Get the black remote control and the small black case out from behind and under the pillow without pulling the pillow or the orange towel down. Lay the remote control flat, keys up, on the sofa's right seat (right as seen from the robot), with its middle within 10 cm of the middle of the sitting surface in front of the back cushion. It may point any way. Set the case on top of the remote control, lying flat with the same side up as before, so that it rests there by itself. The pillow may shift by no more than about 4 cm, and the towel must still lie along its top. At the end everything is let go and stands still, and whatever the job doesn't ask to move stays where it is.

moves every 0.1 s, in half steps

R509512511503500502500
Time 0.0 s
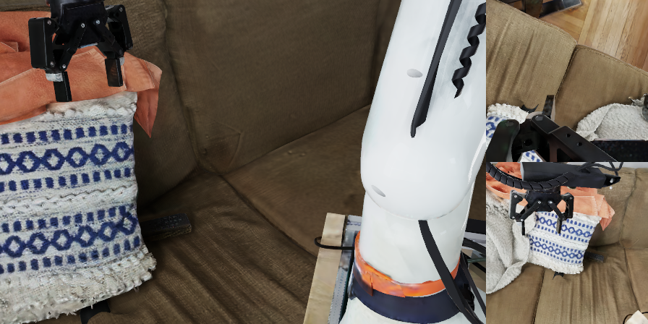C536 R452629458509594467445477420088e538522416

R520524521508502503500
R537546542514504504500
R555564558520504506500
R573580575527504511500
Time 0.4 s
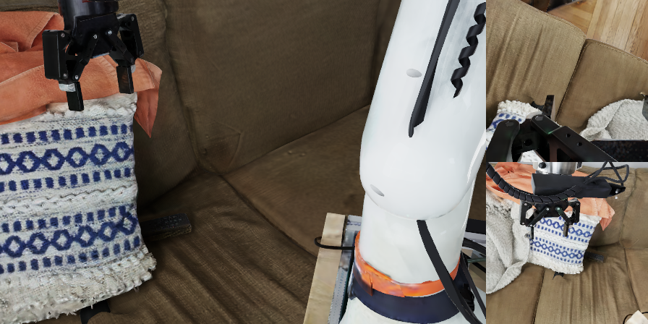C536 R456636463508596472443481420088e539522417

R584588583530504513500
R591592583532504514500
R594590582532504514500
R589592579532504514500
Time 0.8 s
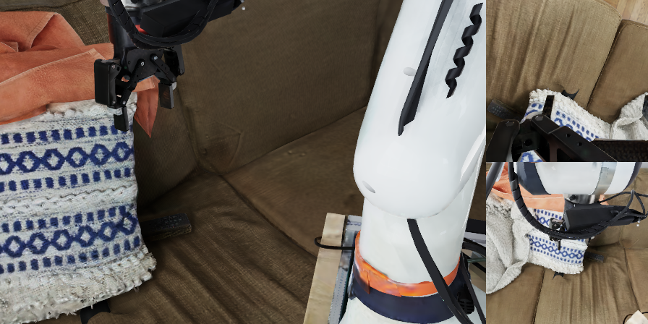C536 R468651477502599487441491420088e541522418

R584594580532502514500
R576600580530500513500
R571608584529498510500
R563618586528494509500
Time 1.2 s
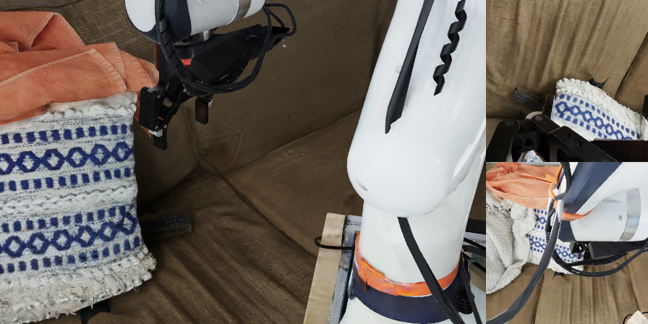C536 R477663487495600500439497421088e539523420

R556624588526492505500
R546632589524492504500
R543638591522490503500
R531644590519488501500
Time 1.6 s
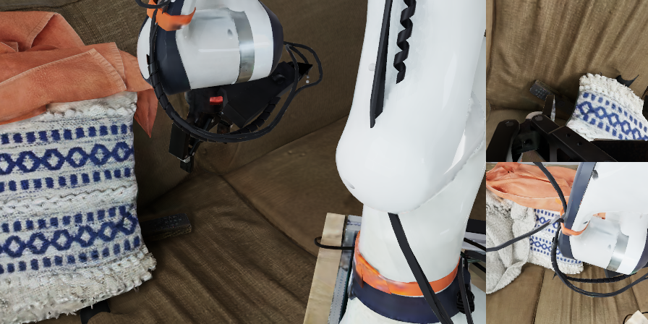C536 R486682499490599513442505419088e523530433

R521650591517486499500
R508652592513484502500
R499654591512484503500
R491656593511480505500
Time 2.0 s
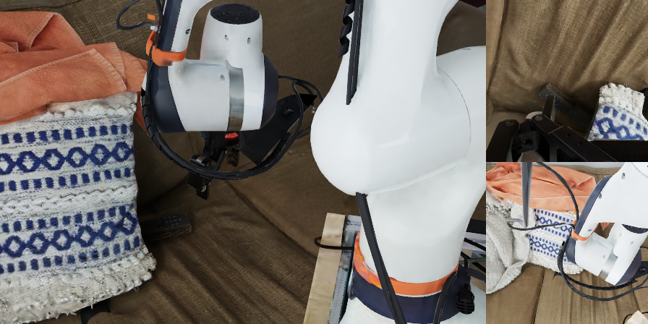C536 R489700508490598519448511415088e517542453

R483654594513476506500
R473652598512468508500
R468648601512464511500
R461642609511454512500
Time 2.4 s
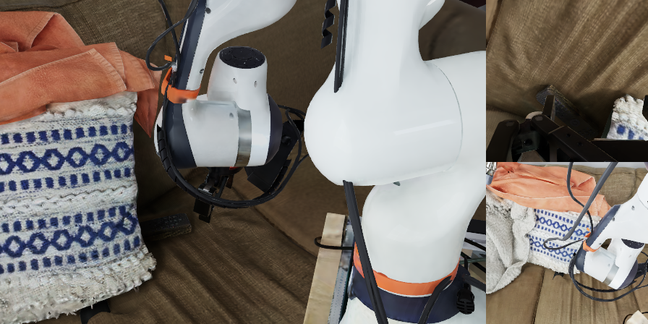C536 R488720518486597520460513409088e519562473

R456636613512446515500
R450618614512438515500
R447606609509434516500
R444586602504432515494
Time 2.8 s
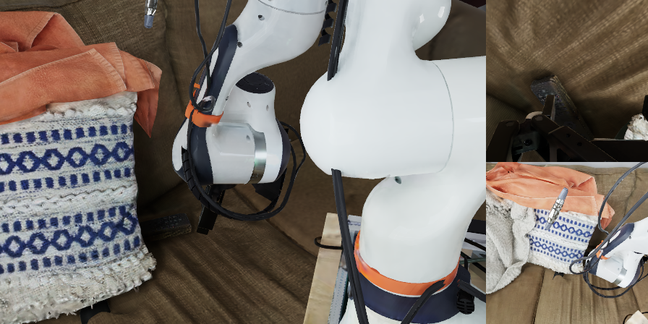C536 R481739533473595517491515402087e529585485

R442570598502432516494
R447554590503436514495
R452546583503442514500
R460538567502452511500
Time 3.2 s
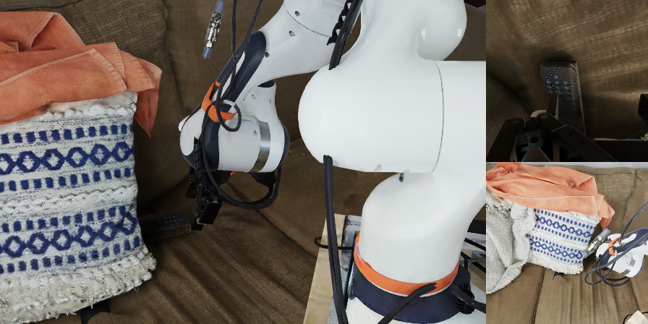C536 R474746543463593506521515403081e540598489

R466534554503462509500
R477526538503476507500
R486518524502486504500
R493512514501492503500
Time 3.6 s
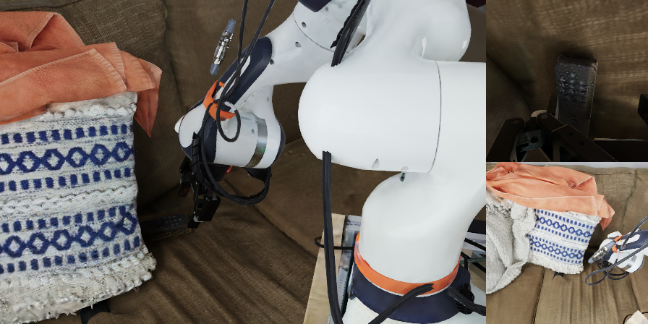C536 R471749548460592503531517406081e543606489

R496506509501494503500
R499502509
R502500508
R503500507
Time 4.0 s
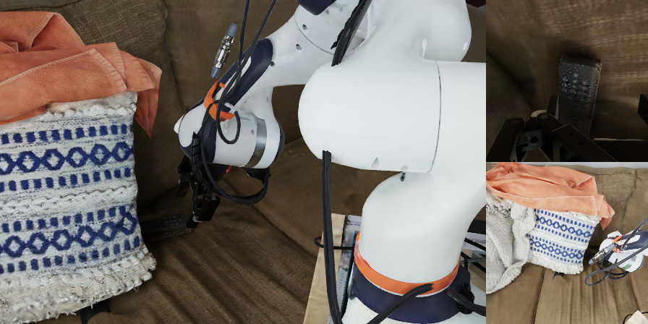C536 R470750549460591503533517407081e544608489

R502500504
hold
hold
R498500496
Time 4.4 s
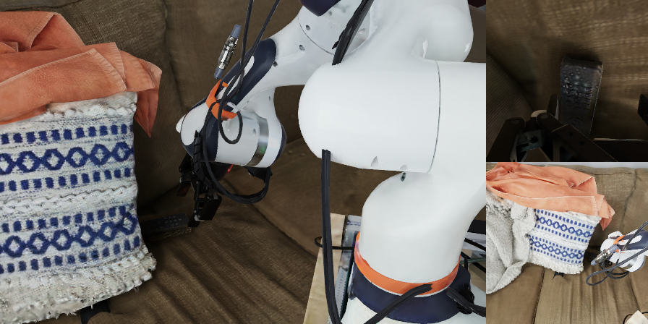C536 R471750549459591502533517407081e545608489

hold
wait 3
R499502504498500503500
R499506509497500508500
R497512515493500517500
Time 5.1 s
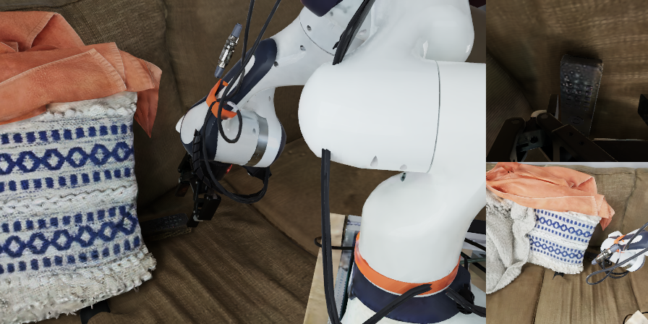C536 R470750549458591502534517407081e545609489

R497518522492500523500
R486534522483500518500
R474550521476502510500
R461556515476502503500
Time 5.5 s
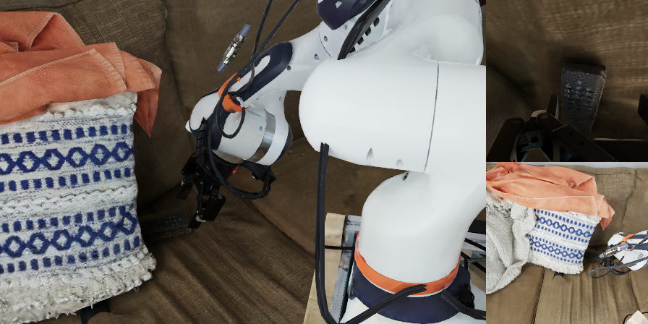C536 R471752550452587494534512407081e551617488

R451554513477504499500
R453546512482504498500e410558483
R459538511485504497500e413546483
R471524514492504497479
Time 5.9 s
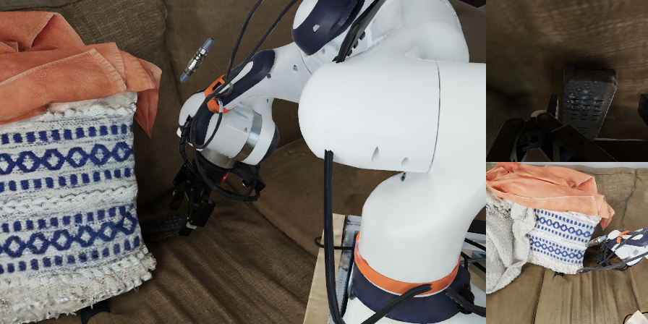C536 R465759551452586484533501406080e542625486

R481514514498502496479
R491508511499502497482
R496506507498502499492
R498506503
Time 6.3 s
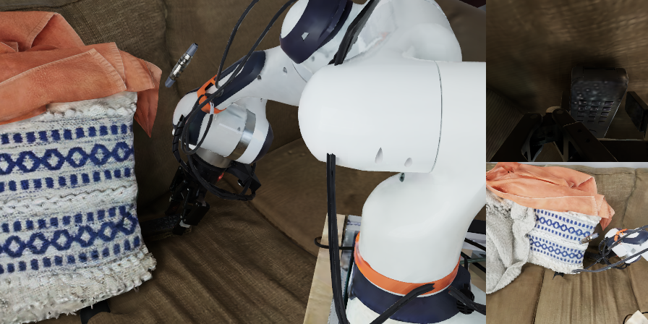C536 R464760552453587484533500406060e539627485

R496504502
R494504501
R494502501
R496502499
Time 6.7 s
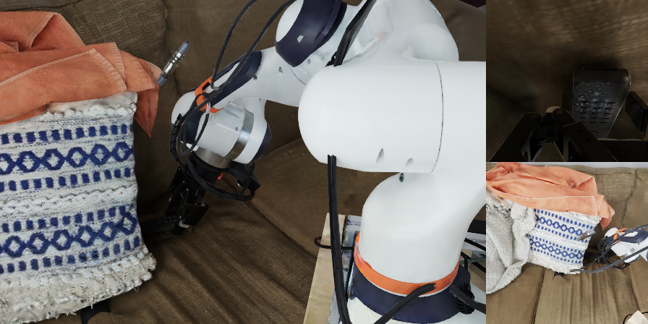C536 R463760552453587484532500405060e537627485

hold
hold
R504500501500500500460
R503500499500500500460
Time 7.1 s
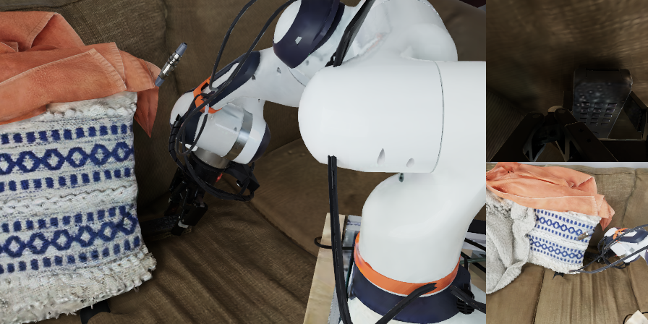C536 R463761552453587484532500405054e537628485

R500498500500500500460
R500498500500500500460
R500498500500500500460
R500498500500500500460
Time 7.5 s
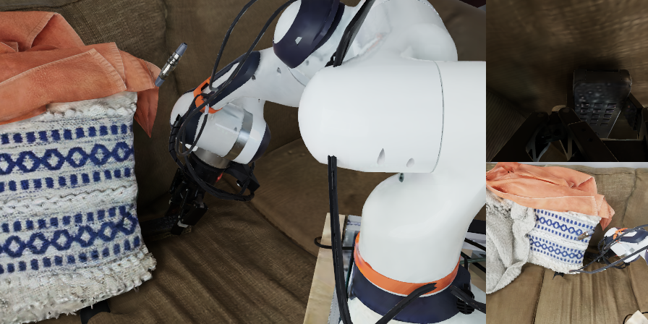C536 R463761552453587484532500405051e537627485

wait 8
R516486498500504500490
R530474498500508500490
R558462500500524500490
R579450500500540500490
R593454495498556499490
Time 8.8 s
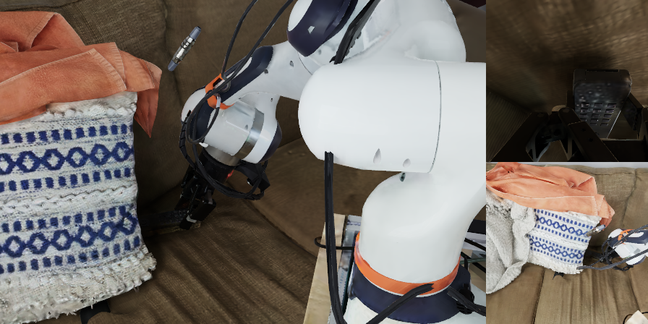C536 R470758555451586490522501402051e543623486

R599462489497566501490
R596470482496570499490
R593474480496572499490e556430506
R589476482497574498490e545438504
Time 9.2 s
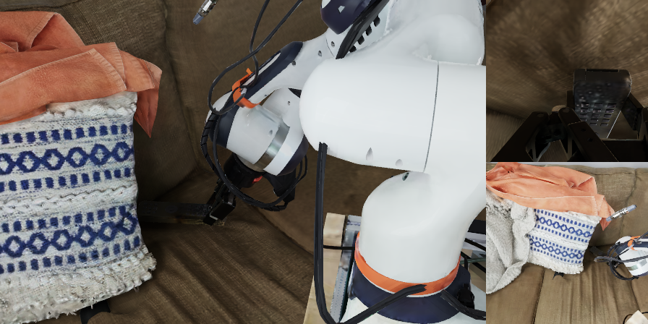C536 R483757556449586505492501400051e553617488

R587474486497574498490
R584472489497574498490
R586472490497574498490
R587472493498574499490
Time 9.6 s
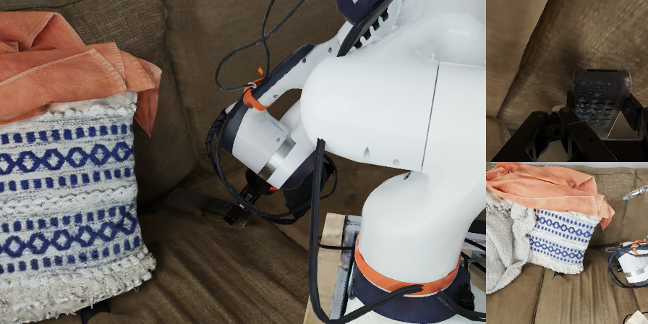C536 R497756557456587524453501412051e558614488

R584472496497574501490
R587472500499574502490
R590472505499576502490
R599476511501576503490
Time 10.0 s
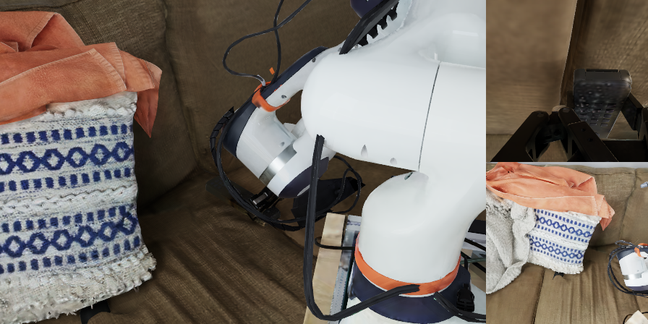C536 R510755557467587536428501431051e562613487

R601480515501576503490
R608484519502576504490e518502495
R611488521502578504490e506502499
R616492525503578502490
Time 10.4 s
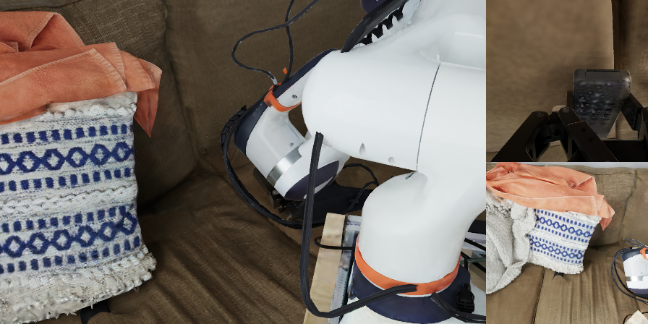C536 R528754560483587546406500465051e565614486

R620494530503578499490
R623494539503578499490
R623494543504578498490
R621496545505576496490e435504512
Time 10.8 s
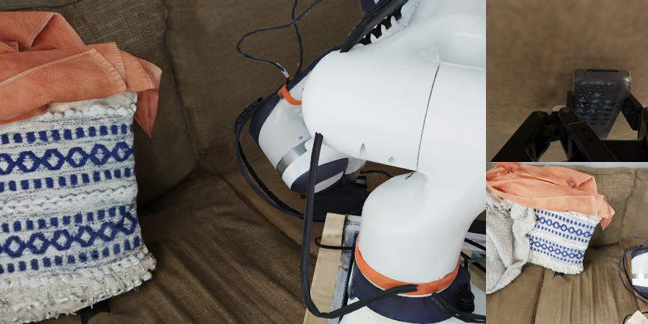C536 R546754563500588547400499502051e564614486

R619500546505574496490e416506514
R602500542506566494490
R583494541507556497490
R557496538507542500490
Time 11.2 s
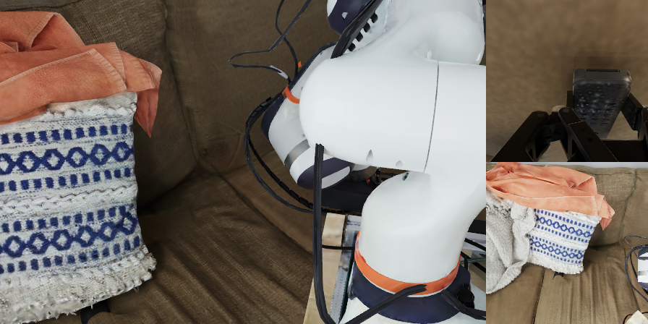C536 R562755567517588545405501533051e555616488

R541506532506530502490e434518502
R529518522504520501490e443524498
R521526512504514498490
R509528508504510498490
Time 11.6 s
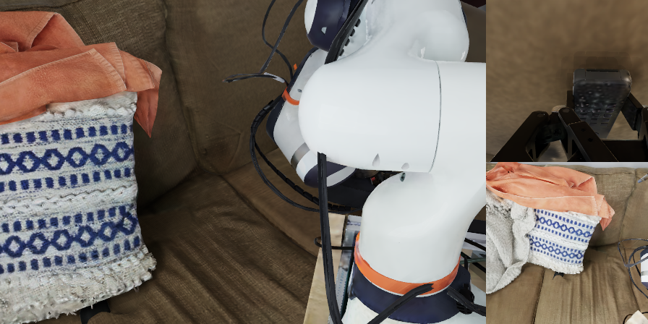C536 R566756570520588544409500540051e549617488

R504532508504506498490
R506524506503506499490
R507516507503506499490
R507510507503506499490
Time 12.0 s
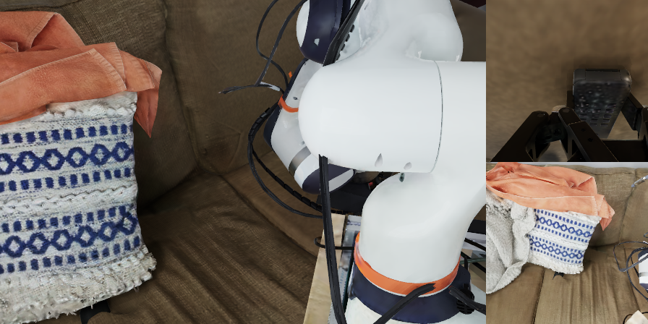C536 R566759570521587544409501541051e546620487

R507508507
R508508506
R507508504
R506508502
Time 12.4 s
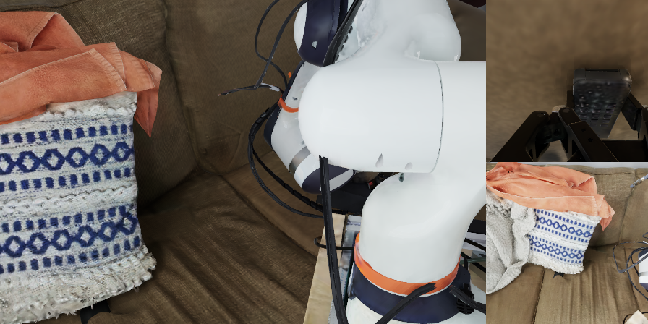C536 R566759570521587544409501542051e545621487

R504508501
R504508501
R504508501
R503504499503502499528
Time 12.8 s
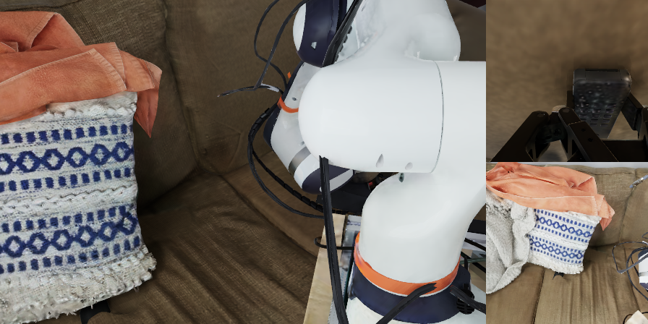C536 R566759570521587544409501542051e545621487

R500500500503502499528
R501498498503502499528
R501498498503502499520
R499480497503500499511
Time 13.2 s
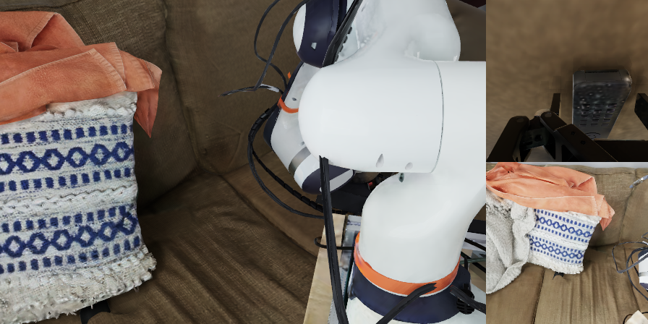C536 R566759571521587544410500543077e545621487

R498460496e506454509
R471444490498492499500e504428512
R444430479494482501500
R399438471490468501500
